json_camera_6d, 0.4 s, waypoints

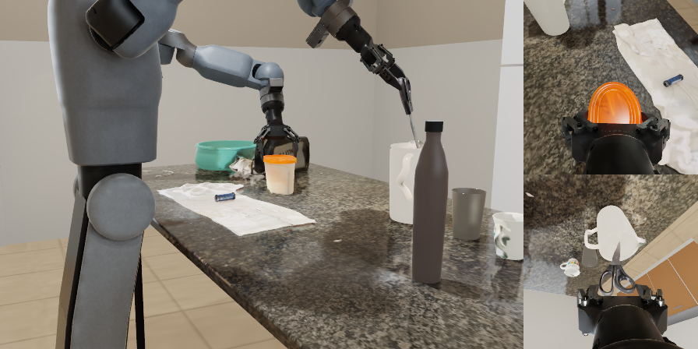R 325 -207 1238, 67 73 -10, 45 -30 84, 74. L 54 -40 1623, 10 92 -38, -98 3 -18, 97. Camera 331, 0 -99 -17
{"right": {"position": [0.325, -0.207, 1.238], "rotation": [-0.588, 0.610, 0.531, 0.448, -0.301, 0.842], "gripper": 0.074}, "left": {"position": [0.054, -0.040, 1.623], "rotation": [0.154, -0.387, -0.909, -0.983, 0.032, -0.180], "gripper": 0.097}}

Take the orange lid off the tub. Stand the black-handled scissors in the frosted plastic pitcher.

{"right": {"position": [0.350, -0.115, 1.264], "rotation": [-0.623, 0.592, 0.512, 0.458, -0.255, 0.852], "gripper": 0.034}, "left": {"position": [0.054, -0.040, 1.623], "rotation": [0.143, -0.387, -0.911, -0.985, 0.032, -0.169], "gripper": 0.079}}
